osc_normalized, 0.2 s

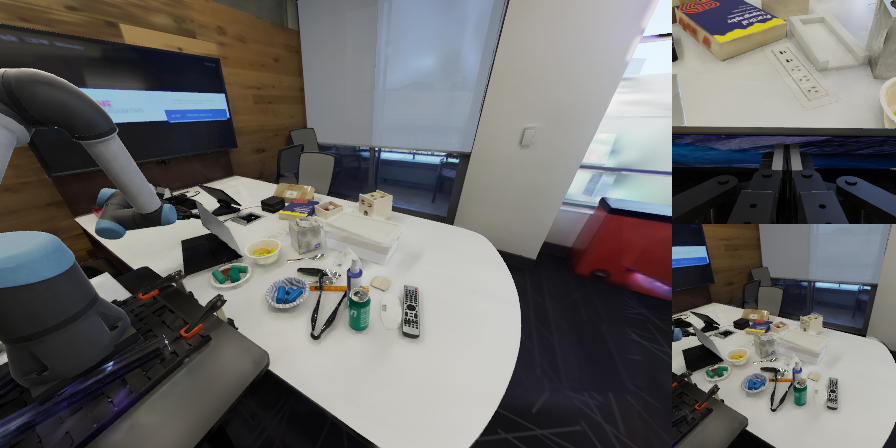R 469 420 189, 78 -38 -49, -43 -90 1, 1. Camera 18 -578 592, 76 46 -46, 51 -86 -3

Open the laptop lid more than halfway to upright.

[0.010, -0.002, 0.009, 0.000, 0.000, 0.000, 0.99]
